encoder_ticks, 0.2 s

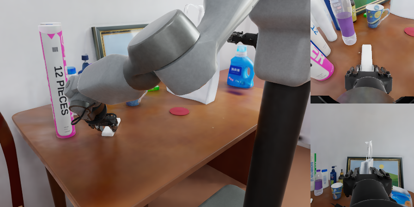R joints 67 -71 -149 136 11 11 -3, 379 -151 321, 95 30 7, 30 -95 2, 41. L joints 68 -31 -19 -80 -23 11 44, 428 394 11, 47 -47 -74, -71 -71 0, 43. Camera -287 788 446, 70 -61 -38, -66 -75 0
2813,1235,348,3594,2169,2175,2018,41,2827,1700,1827,1136,1783,2178,2548,43

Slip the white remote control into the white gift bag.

2813,1235,348,3594,2169,2175,2018,40,2829,1699,1826,1135,1783,2178,2546,0
